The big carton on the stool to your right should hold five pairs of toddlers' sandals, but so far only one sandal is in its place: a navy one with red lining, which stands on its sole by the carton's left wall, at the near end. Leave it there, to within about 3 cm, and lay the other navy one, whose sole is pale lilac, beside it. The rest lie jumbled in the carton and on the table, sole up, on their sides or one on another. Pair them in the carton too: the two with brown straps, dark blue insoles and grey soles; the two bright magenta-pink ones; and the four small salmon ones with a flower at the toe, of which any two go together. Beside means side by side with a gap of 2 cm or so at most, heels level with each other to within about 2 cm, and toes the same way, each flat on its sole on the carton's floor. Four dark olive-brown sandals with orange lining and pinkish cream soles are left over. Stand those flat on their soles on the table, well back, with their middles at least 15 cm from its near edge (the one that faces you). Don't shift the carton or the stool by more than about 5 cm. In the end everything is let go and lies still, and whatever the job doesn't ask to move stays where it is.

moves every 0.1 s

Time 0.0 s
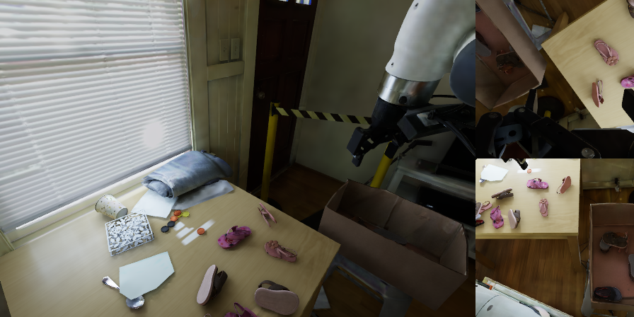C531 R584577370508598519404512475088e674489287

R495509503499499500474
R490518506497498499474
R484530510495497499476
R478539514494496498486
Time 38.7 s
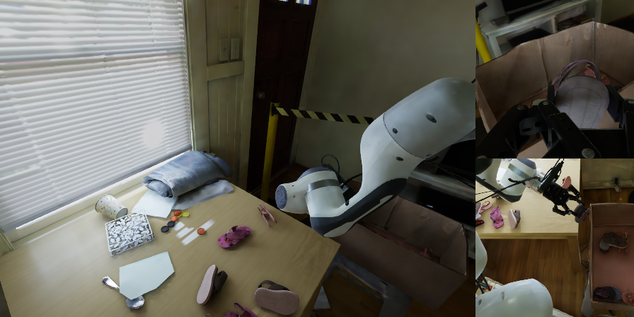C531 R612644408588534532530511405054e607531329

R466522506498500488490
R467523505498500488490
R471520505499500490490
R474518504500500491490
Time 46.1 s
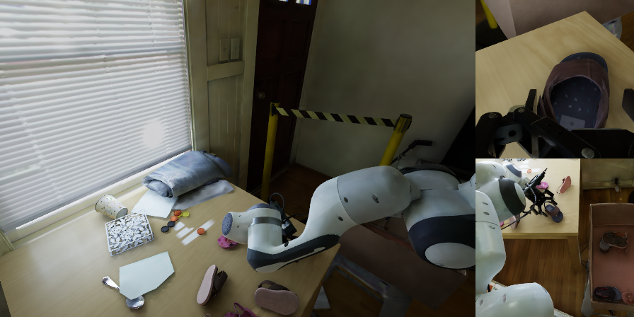C531 R564687396577559525532499405088e600580334

R494495499
R496495500
R498495500
R500496500
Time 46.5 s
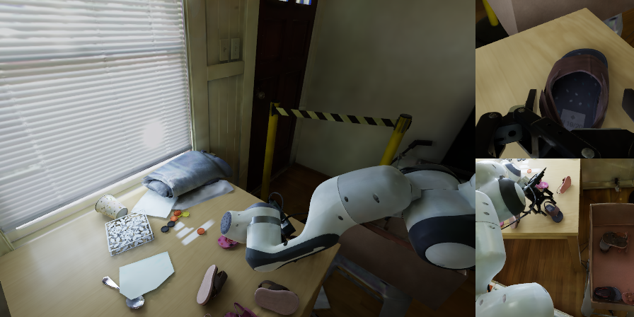C531 R563687396576560525532500405088e600580334

R501497500
R501497500
R502497500
R502497500
R502497501
R502497501
R502497501
R502497500
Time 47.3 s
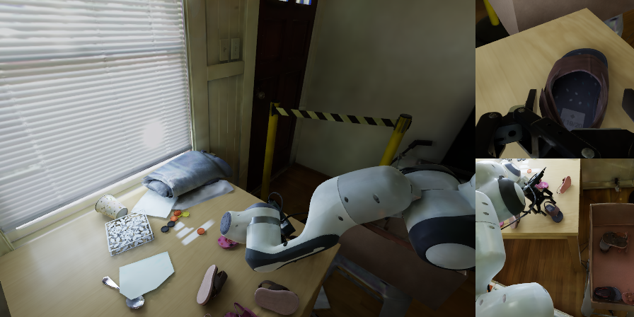C531 R562686396576560526533499406088e600580334

R502497500
R502498499
R501498499
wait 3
R495494498499500503500
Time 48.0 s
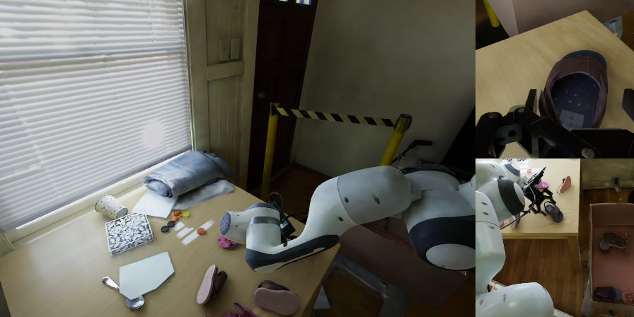C531 R563686396576559526533499406088e599579334

R488489496498500506500
R479480492496500513500
R472474489494500519500
R483474490492502524500
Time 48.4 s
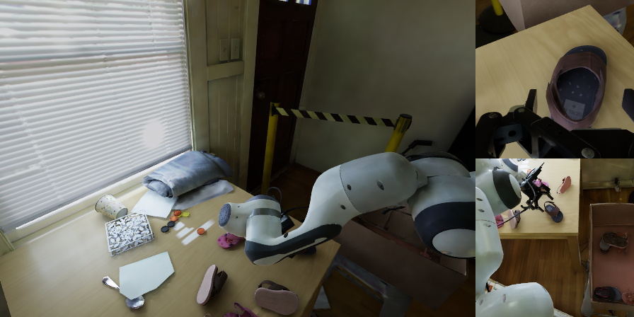C531 R556681396570567526535501406088e599569334

R497476492491503527500
R514482495491505528500
R528488493490506528500
R542496488489506526500
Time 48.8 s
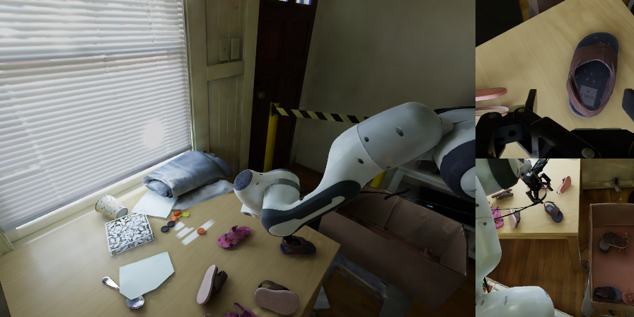C531 R553672401548585521532505406088e605546339

R549502484489506525500
R550502484489505525500
R540497489490504526500
R524490493493503521500
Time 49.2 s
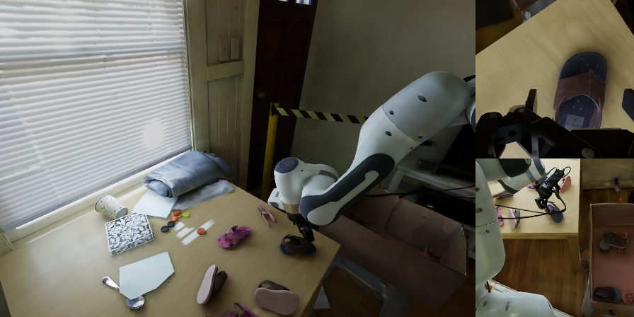C531 R568675400530595509526501404088e617529346

R515486497494502519500
R507486498495501517500
R503489499496501517500
R500491501497501514500
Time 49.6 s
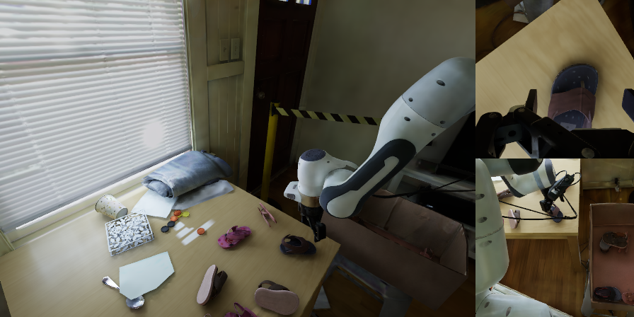C531 R574673399516599504524500403088e626522349

R499492503498501512500
R497492504498500511500
R496492505498500511500
R495492506499500511500
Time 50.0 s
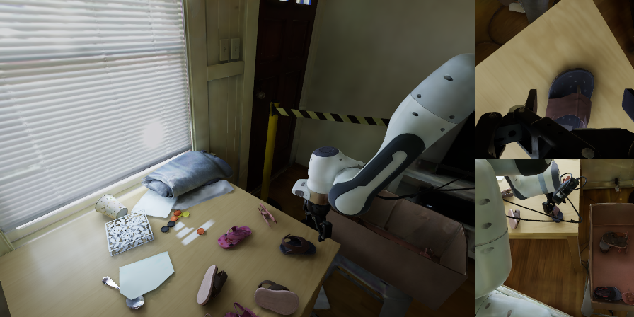C531 R577672399509600501523499403088e631520351

R495492507499501510500
R495492507499501510500
R492493507500500508500
R490493507500500507500
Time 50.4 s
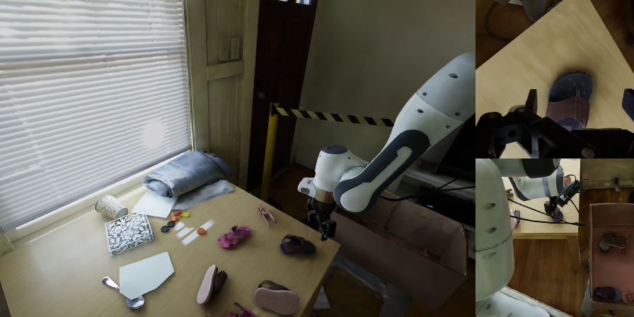C531 R579672400504600499522498403088e634518353

R488493507501500505500
R487493506501500505500
R487494507501500505500
R487494507501500504500
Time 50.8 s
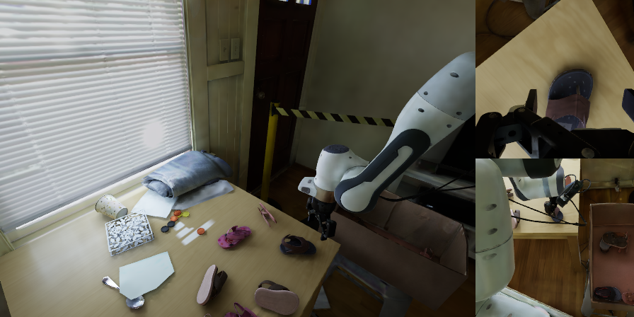C531 R578671400502600499522498403088e635518353

R490495507501500503500
R493496506
R495498505
R497500503
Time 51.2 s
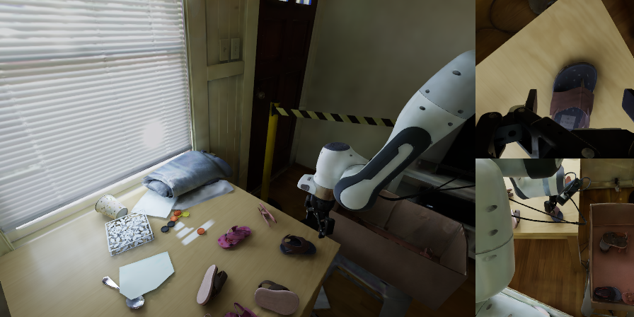C531 R577669401500600500522500403088e636518353

R498502502
R499502501
R499503500
R500503500
R500503500
R500503500
R500503500
R500503500
R499502500
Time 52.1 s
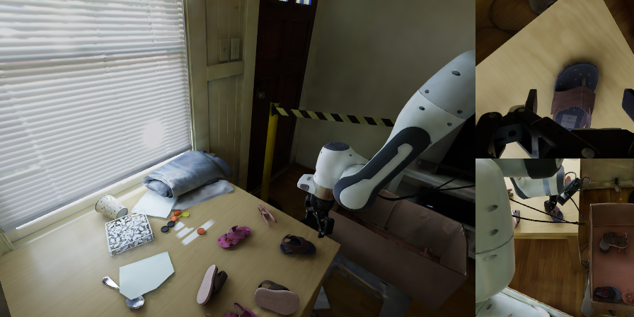C531 R576670401500600500522500403088e636518353

hold
hold
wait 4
R498502497500503500500
R496504496500507500500
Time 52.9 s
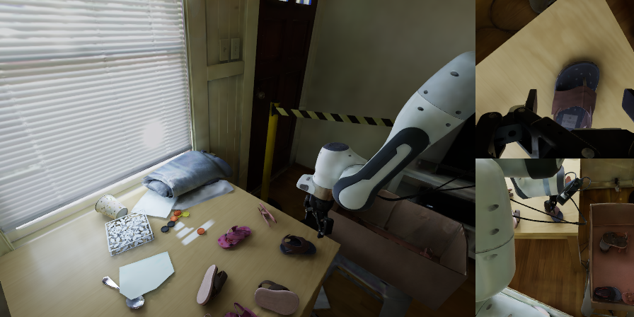C531 R576670401500600500522500402088e635519353

R491509492500514500500
R487512490500519500500
R487515492501520500500
R489515495501520500500
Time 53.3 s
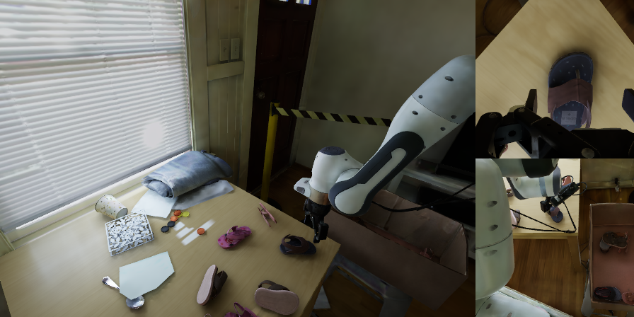C531 R573673397500600498507498400088e632520353

R491518498502515500500
R493520501502511500500
R496523503502507501500
R497526504502505501500
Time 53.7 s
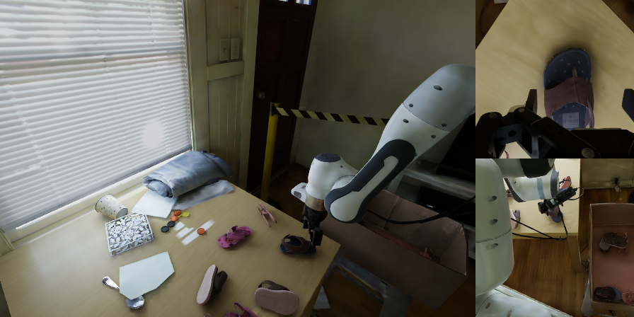C531 R571678396501600498498498400088e628524353

R499528505502504501500
R499528505502503501500
R498521505502503501500
R498519505503502501500
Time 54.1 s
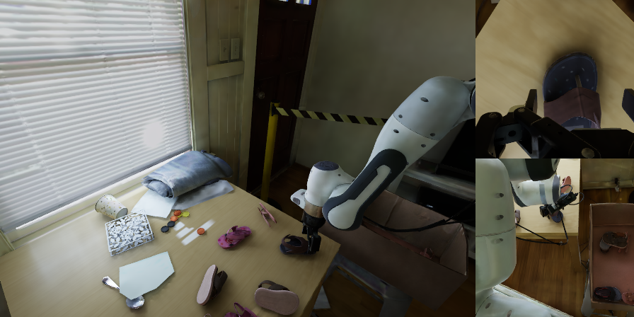C531 R571685396500600497496497400088e626529355

R498515505503502500500
R498514505503502500500
R498513504502502500500
R498510504502502501500
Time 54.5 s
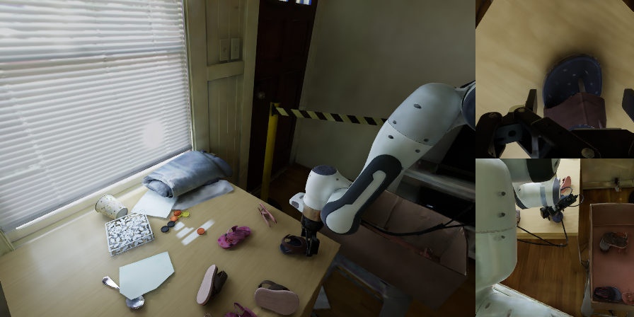C531 R571689396501600498496498400088e625532356

R499509505502502501500
R500510505502502501500
R500511505502502501500
R500509504502502501500
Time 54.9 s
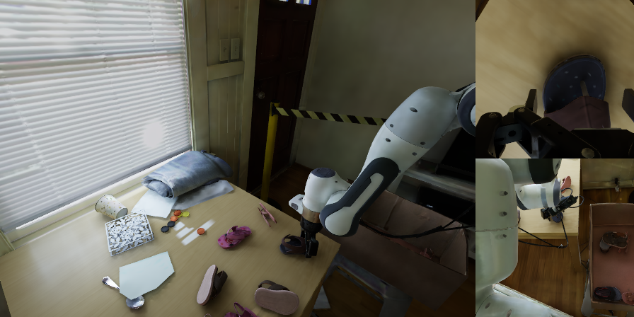C531 R571691396500600498496498400088e624534356

R500507504502502501500
R500504504502502501500
R500502504503502500500
R501501504503502500500
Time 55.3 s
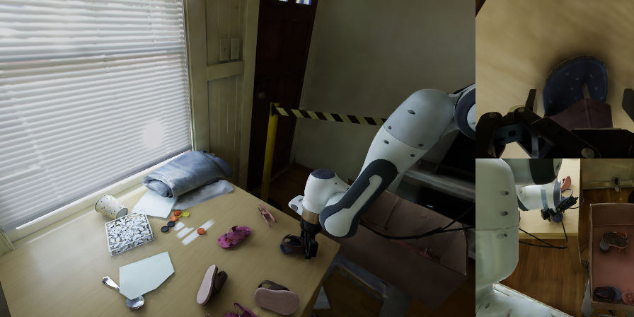C531 R571692396500600498496498400088e624535357

R501501504502502500500
R501501503
R501501501501501500460
R501501501501500500460
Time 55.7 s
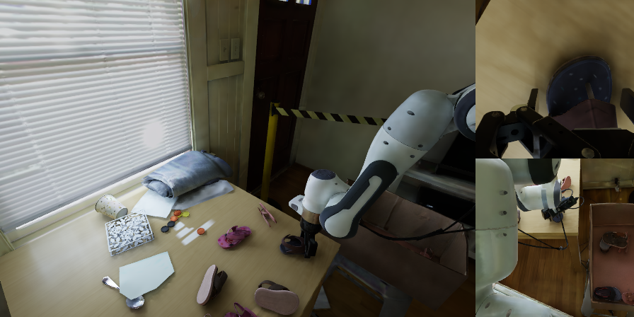C531 R571693397500600499494499400080e623535356

R500500500501500500460
R500500499500499500460
R501499499500499500460
R501499499500499500460
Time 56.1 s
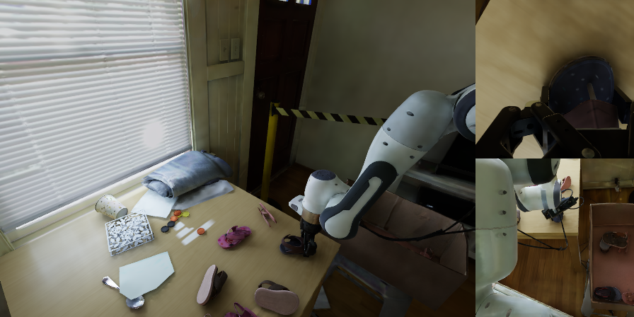C531 R570693397500600500494500400065e623535356

R501499499500499500460
R501499499500500500460
hold
hold
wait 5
